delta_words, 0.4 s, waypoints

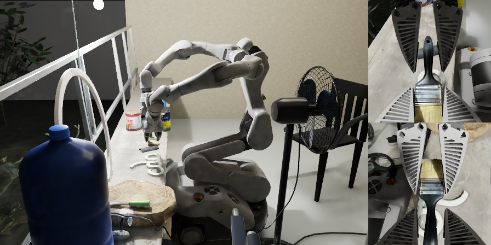R -191 714 1757, 10 91 -41, -97 0 -24, 49. L -178 720 1701, -13 82 55, 98 0 22, 53. Camera 877, 0 34 94, 100 0 0

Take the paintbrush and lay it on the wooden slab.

R left 5 up 12 away 62 cw 11 open 1 L right 8 down 3 near 107 tipnear 1 ccw 5 tipleft 1 close 41
